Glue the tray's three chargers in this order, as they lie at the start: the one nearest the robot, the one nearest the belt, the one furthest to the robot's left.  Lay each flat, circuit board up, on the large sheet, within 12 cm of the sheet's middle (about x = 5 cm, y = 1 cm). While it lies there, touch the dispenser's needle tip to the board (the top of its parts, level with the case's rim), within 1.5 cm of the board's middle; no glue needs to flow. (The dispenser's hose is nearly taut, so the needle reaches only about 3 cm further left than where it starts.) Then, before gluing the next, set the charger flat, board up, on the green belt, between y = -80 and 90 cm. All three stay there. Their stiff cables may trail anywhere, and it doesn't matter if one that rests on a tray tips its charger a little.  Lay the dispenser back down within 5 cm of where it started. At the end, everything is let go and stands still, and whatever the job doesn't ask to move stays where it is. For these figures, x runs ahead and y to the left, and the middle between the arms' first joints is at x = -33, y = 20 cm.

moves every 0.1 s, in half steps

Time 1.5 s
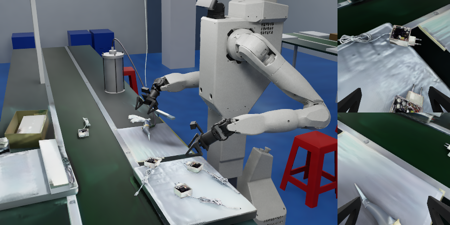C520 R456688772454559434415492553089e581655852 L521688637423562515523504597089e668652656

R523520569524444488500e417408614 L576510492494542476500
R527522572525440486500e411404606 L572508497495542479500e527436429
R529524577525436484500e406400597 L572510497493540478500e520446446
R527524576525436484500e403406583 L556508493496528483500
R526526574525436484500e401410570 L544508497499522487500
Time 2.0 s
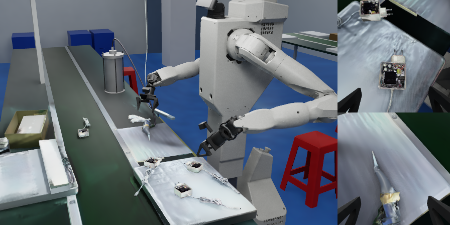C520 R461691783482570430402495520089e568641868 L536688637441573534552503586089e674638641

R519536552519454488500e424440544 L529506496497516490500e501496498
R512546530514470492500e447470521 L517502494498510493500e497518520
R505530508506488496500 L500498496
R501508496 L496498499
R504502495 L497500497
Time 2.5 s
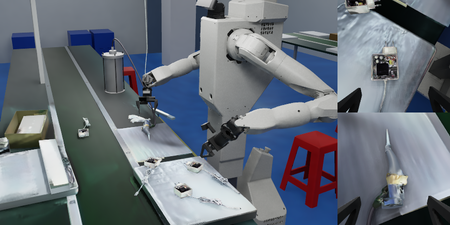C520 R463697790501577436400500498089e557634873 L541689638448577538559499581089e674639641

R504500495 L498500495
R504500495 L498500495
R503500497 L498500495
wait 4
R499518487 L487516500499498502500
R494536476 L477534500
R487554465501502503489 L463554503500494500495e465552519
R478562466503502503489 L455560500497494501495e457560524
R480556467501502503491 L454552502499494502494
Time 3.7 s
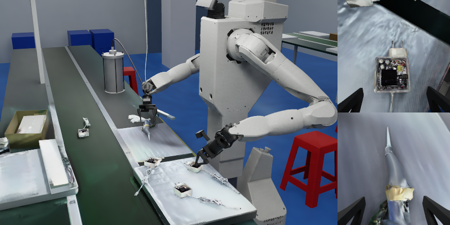C520 R464708783502577436400501497077e554639870 L535699637447577536557501582084e668646643

R481548471 L466548506
R484540479 L474540505
R490536481 L479538505
R493522491499502502460 L487520506499500502466
R492508499499502502460 L493504502501500503466
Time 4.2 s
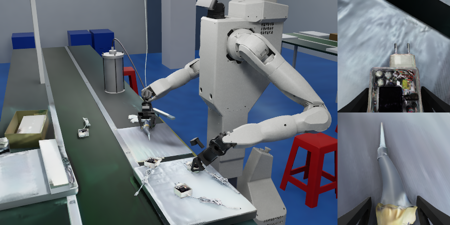C520 R462717777501576436400499498055e552646864 L529709640447577536556500583063e663652644

R494500504500500500460 L500498496499500502480
R500502504501500498460 L499498497499500502489
R498502506502500501460 L500498500500500500489
R500502504502500501460 L498498499500500500489
hold
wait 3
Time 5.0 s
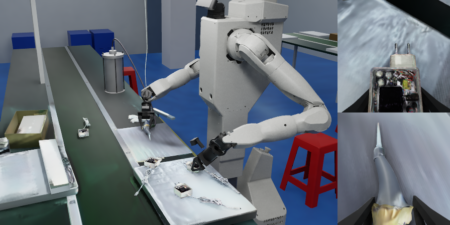C520 R462717777501576435400499498050e552645865 L529709640447577536556500583059e663652644

R499480502 L500476500
R499458504 L500450500
R496440516503500499490 L483436528499504502490
R495430526506498500490 L469436559499510502490
R490436543512500502490 L450462599502518501490
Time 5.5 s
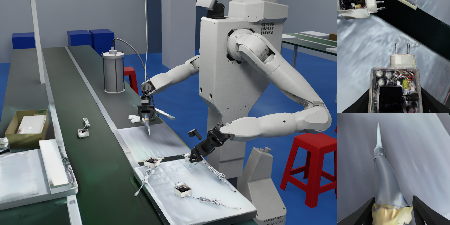C520 R460708782500580439400499500050e552640869 L526699647448577537558500581059e661652642

R494448551513500500490 L430480613501522503490
R499456555513500499490 L421490615499522502490
R502458556513498499490 L417486612499520504490
R501462543511498500490 L413486619499522504490e392558492
R501470532509500499490 L409488630499522504490e378564501
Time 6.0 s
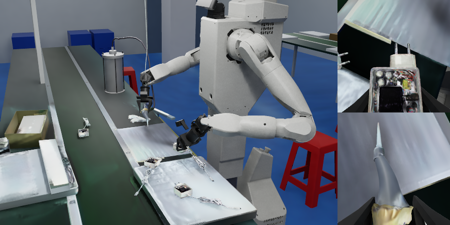C520 R458698796499586449400499501050e552629876 L511698673455577545571500570059e644661638

R504484512 L404488641499524502490e365566512
R504492500 L398488652501526503490e350568523
R505496493 L393488661501528503490e338568533
R500494494 L387486671500530504490e323564545
R500494494 L381488682499532504490e314560557
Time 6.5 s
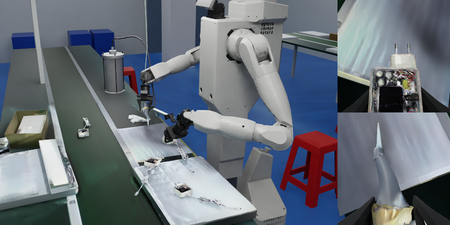C520 R459697798499587451400499501050e552628877 L497699697463577552581499559059e621672643

R500494494e503512493 L377490691501534503490e308554569
R500494496e503514493 L375506692501528503490e316550593
R495496496 L375520692499522504490e329542613
L383536681500514504490e357534626
L398550665501508503490e386526628
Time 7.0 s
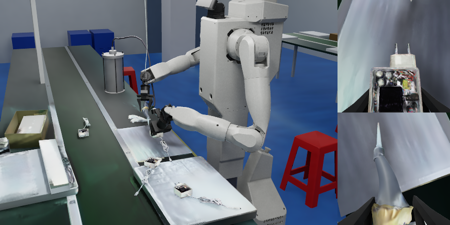C520 R459696797499587450400500501050e552629876 L478704726469577556587500549059e596680657

R503502482 L422558629e422518612
R503506463 L446562599e450512594
R506506438 L470554568e476506570
R504504427 L487544536
R498504431 L496524511
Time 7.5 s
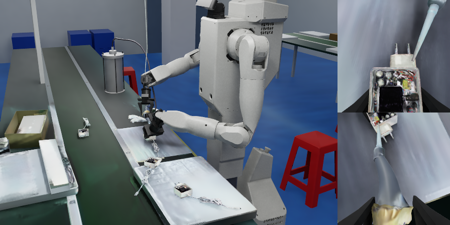C520 R462699786501587451400501500050e549633874 L469717743470577557588500547059e587682674

R495508438 L497508501
R495512451 L498500499500500500522
R498514461 L498498499500500500522e504502517
R495508479 L498498499500500500517e504502517
R496502494 L497496503
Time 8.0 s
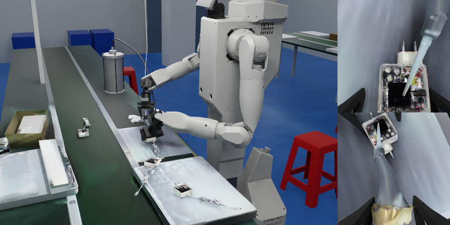C520 R462702776500587450400500500050e546638870 L468718741469577555588501548079e587682676

R497502501 L507502511
R497502503
hold
hold
hold
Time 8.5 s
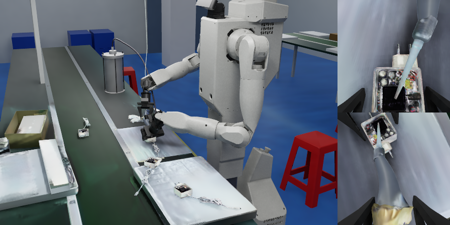C520 R461702776499587450400500500050e546638870 L469718743470577556588500547079e587682676

hold
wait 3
R503510503
R504518506501498498490
R505522504
R504524501
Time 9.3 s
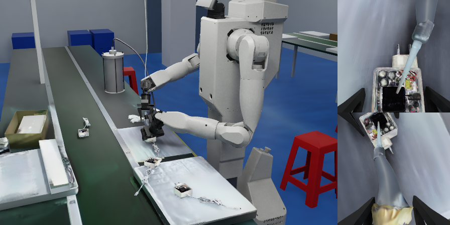C520 R461705777500587451400500500050e546638869 L469718743470577556588500547079e588682677

R501512498
R503506499
R503504499
R503504499
hold
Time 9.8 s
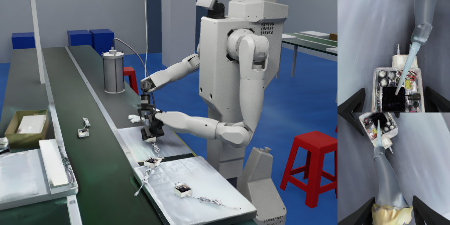C520 R461706777501587450400500500050e546639869 L469718743470577556588500547079e588682677

hold
hold
hold
hold
hold
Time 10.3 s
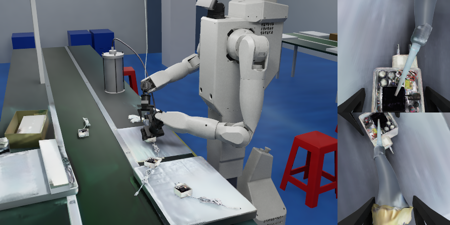C520 R462706777500587450400500500050e546639869 L469718743470577556588500547079e588682677

hold
R500484511 L500500500500500500468
R499466521 L500502500500500500468
R498462546 L500502500500500500480
R501468566 L498502499499500502489
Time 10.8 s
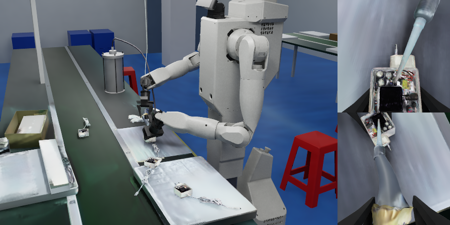C520 R460700782499586449400499501050e548636872 L469718743470577557588500547059e588682677

R501482584502500501490 L498500499499500502489
R506492586 L499500497500500500489e506502519
R511500568 L498478495e503500516
R512502549 L495454496
R506498524 L483428489
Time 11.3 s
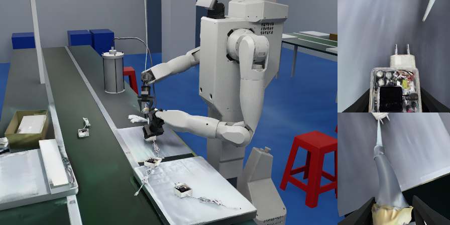C520 R460698799499587451400499501050e554629876 L469714742471577557588499547059e587682678

R502496507 L461410473
L423422450
Re507514492 L393438437e407482493
Re507516492 L377454428e396476498
R496494499 L374462436
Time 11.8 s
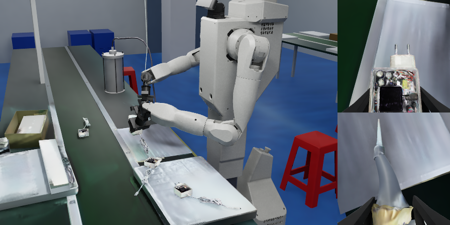C520 R460698799499587450400499500050e555630876 L448700728470578555588500548059e569678674

R498496499 L382458451
L380460444
L378458433
L379460429
Re507514492 L394474418
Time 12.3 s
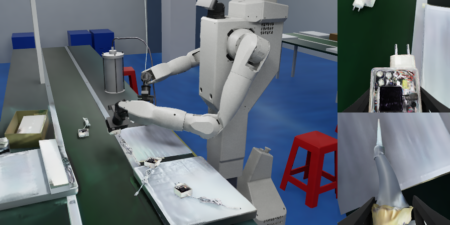C520 R460698799500587451400499500050e555630876 L420693713470577556588500548059e544668670

Re508516490 L407488407
L438514387
L461534376e468464443
R504502500 L485550368e487476438
L497560364
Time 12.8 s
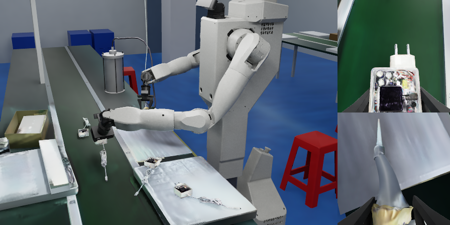C520 R460697799499587450400499501050e556632875 L408699687470576557589501546059e533658661

L502560386
L505558412
L503556446
Re505512493 L500552470
Re505512493 L498544489
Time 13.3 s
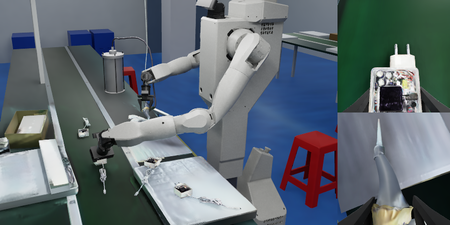C520 R460697799499587451400499500050e556632874 L410716669470578556588500548059e532656655

L501542496
L499522502
R496498500 L499506502
L496498505499502502522
L499500504499502502522
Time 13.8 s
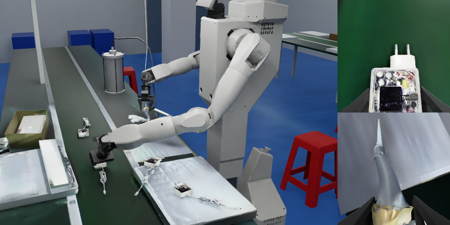C520 R460697799499587450400499501050e557634874 L410719668470577556588500547070e531655656

L500500504500502500517
hold
hold
hold
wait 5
L502474494
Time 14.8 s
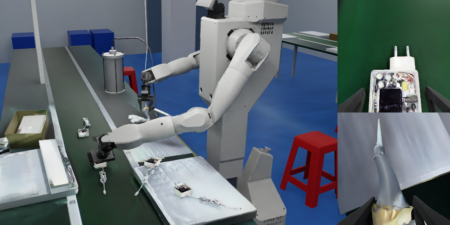C520 R460697799499587450400499501050e556634874 L410719669470577557588500547079e531655655

L504450489
L516422480499504502505
L529410468499508502505
L565420456499524502500
L595434452500540500500
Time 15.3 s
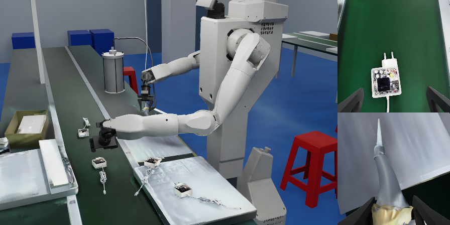C520 R460697799499587450400499501050e556634874 L415700667475576560593501537083e536657649

L617458445498548499500
L620472442497548501500
L623484439498550499500e565486405
L625492440498550499500e566478399
L634494433498554499500e571470396
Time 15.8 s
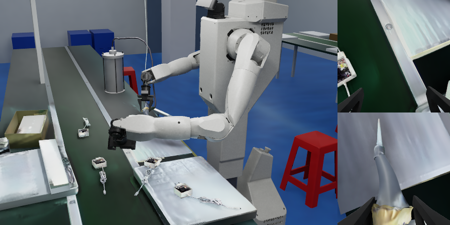C520 R460697799499587450400499501050e556634874 L447694657507576565599500489083e551655629

L639486420497556501500e575450379
L627486422497550501500e571424368
L623486428496550500500e563404366
L600484437497540501500e550412389
L580482445497532501500e542422411
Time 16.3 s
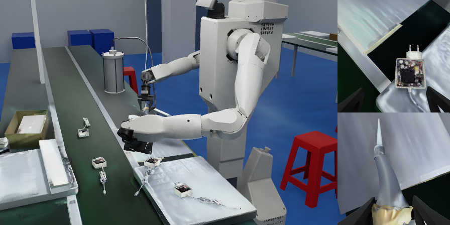C520 R460697799499587450400499501050e556634874 L470692647528576559590500457083e562644609

L548486456497518501500e527448444
L516488470
L493488489
L500500506
L500500506
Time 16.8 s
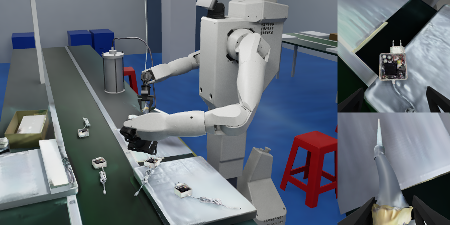C520 R460697799499587450400499501050e556634874 L474690641530577556588500453083e565638602

L500500504
hold
hold
L503518510
L508536518501498498500
L515556529501496498500e504496495
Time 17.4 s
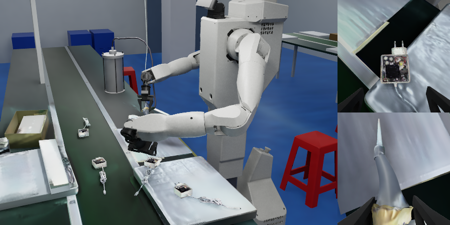C520 R460697799499587450400499501050e556634874 L474694644529577557589500454083e565639603

L518570537e504494495
L518560526
L503538514
L503536514501498503496
L509538516e495492496
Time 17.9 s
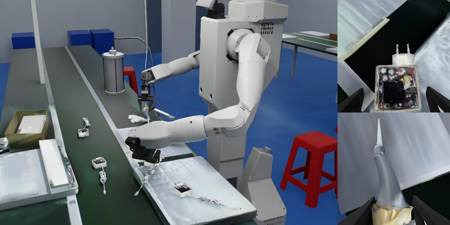C520 R460697799499587450400499501050e556634874 L477707651529577557589501454081e565640603

L510526514501500498465e494488493
L506510500499502497468
L488490491501498503481
L491494495499498502489
L497498497500498500489
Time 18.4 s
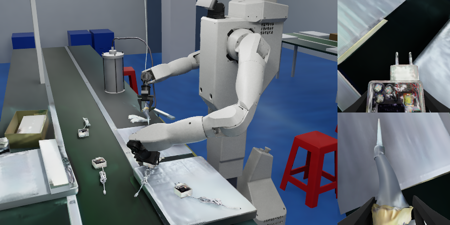C520 R460697799499587450400499501050e556634874 L479710653531576557588499453059e565639603

L499500497500498500489
L499500497
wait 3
L501474498
L500450500
L495434524
L489430552e485468484
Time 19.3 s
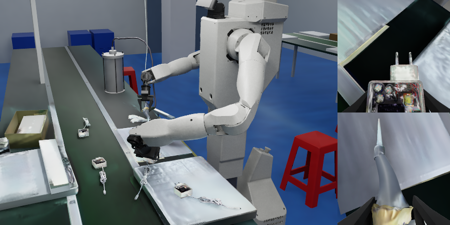C520 R460697799499587450400499501050e556634874 L479702654530576557590499456059e565637601

L488458594e470484501
L485482627
L480492644501496503490
L490500652502490501490
L494500643503472499490
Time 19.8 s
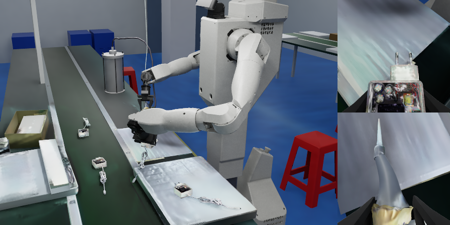C520 R460697799499587450400499501050e556634874 L473697684523577559593500463059e558639606

L493500634503458499490
Re505510493 L496502631502454501490
Re505510493 L497502629500454500490
L498508630501454498490
L499510639504456500490
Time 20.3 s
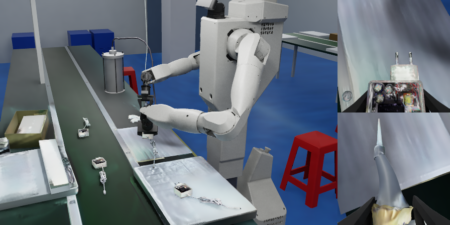C520 R460697799499587450400499500050e557635873 L469699712494578562600502507059e561651616

L504526638505456498490e526590595
L508540633505454498490e536596614
L504552621503454499490e544592621
L509556619503456497490e548586629
R503502482 L510554600505472498490e535564607
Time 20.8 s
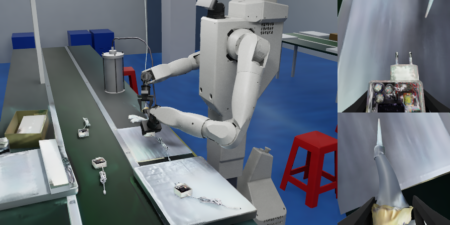C520 R460697799499587450400499500050e557635873 L467707735473577557591502541059e567668636

R503506463 L507554577505486498490e519542580
R503506435502500501490 L503550548
R503504418 L488540521
R496504424 L489522507
R494508436 L497506507
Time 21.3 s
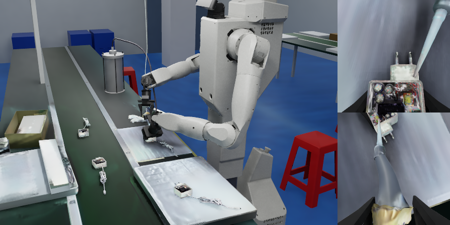C520 R462701784500587451400500500050e552639869 L468720745470577556588500547059e570673648

R494514453 L501496509502502501522
R500518460 L500492511502502501522
R498510478 L501494509502502501516
R496502492 L502496507
L500498504
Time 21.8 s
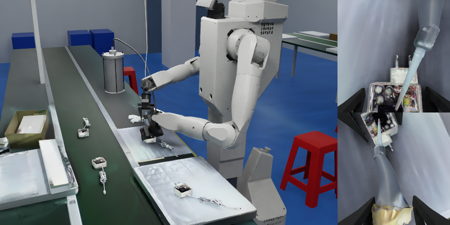C520 R462704777500587451400500500050e550643866 L467719745470577556588501547079e570674648

hold
hold
hold
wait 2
R500506494
R500512489503498499490
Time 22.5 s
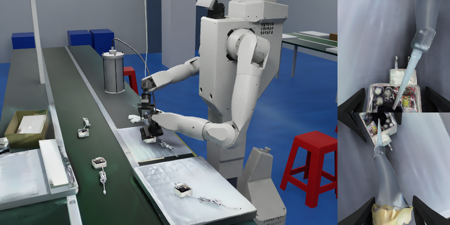C520 R462704777499587451400499500050e550644866 L467719746470577557589500546079e570674648

R500516489
R497514497
R497510501
R501508503
R501506503
R501506503
R502506501
R502506501
R501504503
R501504503
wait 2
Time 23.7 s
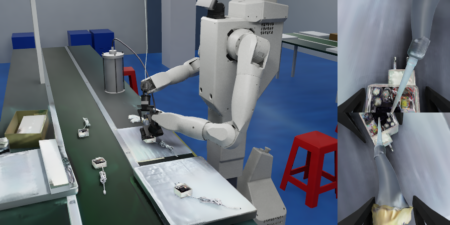C520 R462706776500588452400500499050e548644865 L467719746470577557589500546079e570674648

hold
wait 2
R500484511 L500500500500498500468
R499468521 L500502500500500500468
R498464544 L500504500500500500481
R501466560498498499490 L498500499500500500488
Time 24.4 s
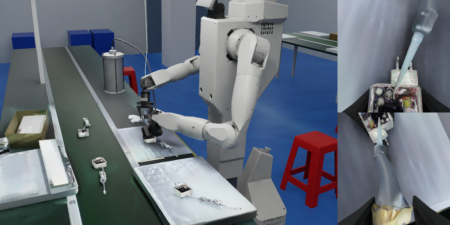C520 R460703781499588452400499501050e550642867 L467719746470577557589500546060e570674648

R498476574 L502500501500500500488
R505486579497498497490 L502500501500500500488
R509494561 L499478497
R507498543 L495456492
R507496515 L470442476
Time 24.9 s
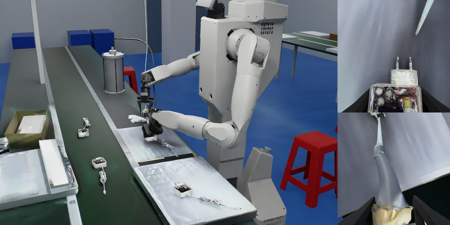C520 R460700798499588452400499501050e556635873 L468715746471577558589499545060e568673647

R502490501 L441434459
R500492496 L402456436
R502492494 L383482424
R501492496 L376500420
R500494496 L379496425
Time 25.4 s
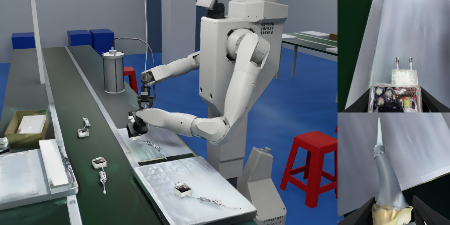C520 R460699798499587451400500501050e556635873 L445710730471577557589500546060e554665643

R500496496 L380490434
R501496496 L377484435
R501498498 L377484435499498502490
L378488433
L389494442
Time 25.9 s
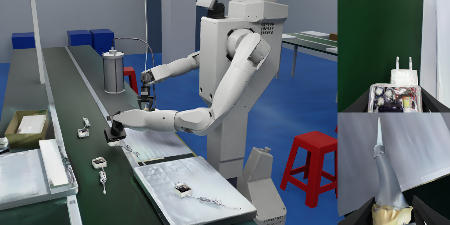C520 R460699798500587451400500500050e556635873 L417710713471577556589500546060e536655647

L404504449
L435524467
L458538486
L479544499
L493548506
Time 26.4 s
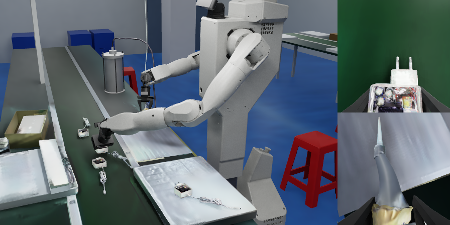C520 R460699798500587451400500500050e556635873 L404717707470577556588501547060e525649654

L499528504
L499508502
L498500499500498500521
L499500497500498500522
L499500497500498500517
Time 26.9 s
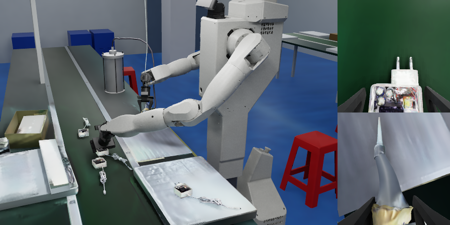C520 R460699798500587451400500500050e556635873 L404720707470577557588500547078e524649657

hold
hold
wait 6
L502476494
L505452491
L515426478500502500505
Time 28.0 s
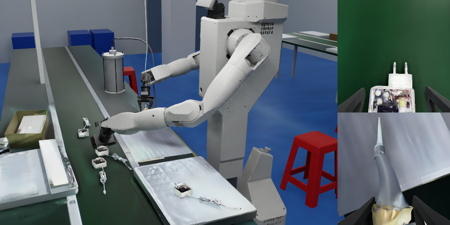C520 R460699798500587451400500500050e556635873 L406714708470577557588500547080e526649653

L524416458498500499505
L540422434
L536454443
L550464435
L541484453
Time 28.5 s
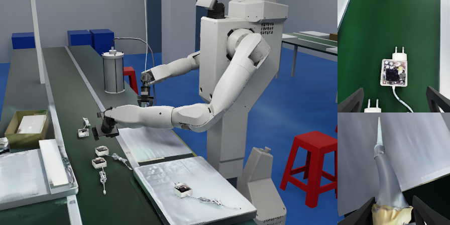C520 R460699798500587451400500500050e556635873 L413697696469577556588502547083e534648636

L561482450
L543492454
L561482433500498500500e567508442
L579492403e588508430
L600500388
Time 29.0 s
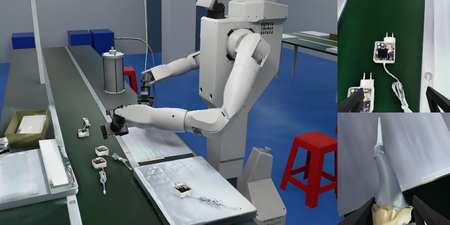C520 R460699798500587451400500500050e556635873 L425690685468576557588502547083e546650624

L603514378499498497500
L604512381
L605506385499498497500
L604502387
L605502385
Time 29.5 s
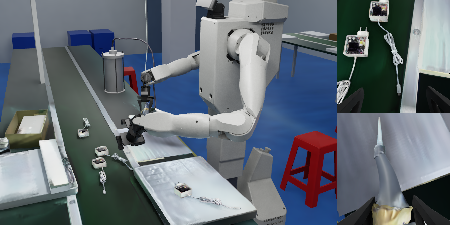C520 R460699798500587451400500500050e556635873 L449691656468577555587501549083e573645605

L605504379499498497500
L609506381e613462448
L610506383e611458454
L608508389499498497500
L608512393
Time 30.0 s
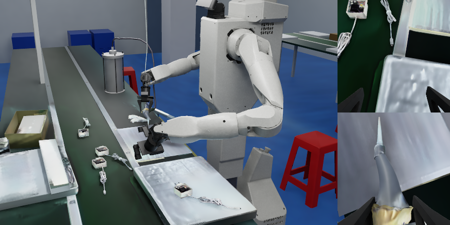C520 R460699798500587451400500500050e556635873 L472690628466576555586501551083e598634593

L606508394
L603504389499498497500
L601502388
L601504388
L603504391
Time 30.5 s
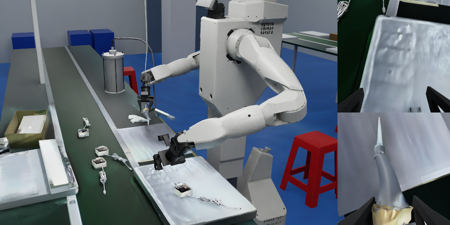C520 R460699798500587451400500500050e556635873 L495690604466576555586501551083e616617586

L601504388500498496500
L595502395e547428488
L587502404497498497500
L566504431
L553510456
